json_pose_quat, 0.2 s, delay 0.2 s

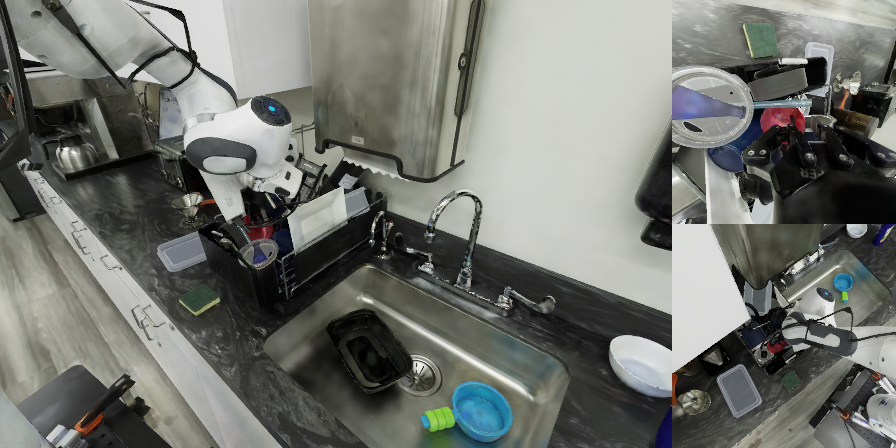R 559 115 339, 20 51 -84, 30 78 55, 34. Camera 67 -451 742, 72 46 -51, 52 -85 -3
{"arm": {"position": [0.559, 0.115, 0.339], "rotation": [0.052, 0.177, 0.942, 0.281], "gripper": 0.034}}

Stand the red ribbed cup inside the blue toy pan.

{"arm": {"position": [0.562, 0.120, 0.331], "rotation": [0.053, 0.177, 0.942, 0.281]}}
